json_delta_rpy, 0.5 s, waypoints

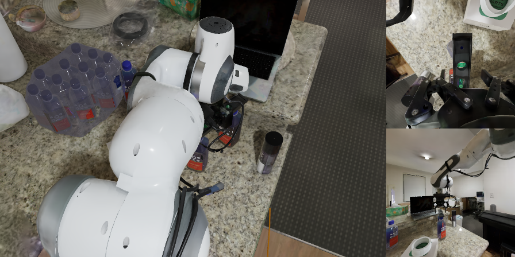R 577 -1 196, -1 1 -100, 54 84 0, 83. Camera -10 -130 1034, 54 16 -83, 29 -96 0

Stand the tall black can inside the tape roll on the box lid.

{"arm": {"position": {"x": -0.6, "y": -59.0, "z": 32.3}, "rotation": {"roll": -0.3, "pitch": -0.4, "yaw": -0.4}, "grip": 1.00}}
